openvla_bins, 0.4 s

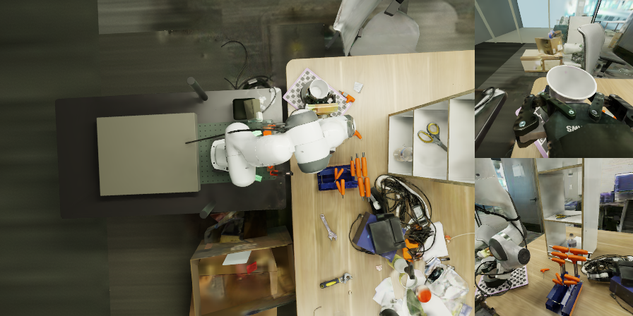R 389 -336 1850, -5 -91 41, 100 -7 -4, 80. Camera 1996, -4 1 -100

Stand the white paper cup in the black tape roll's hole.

128 128 139 128 128 128 255
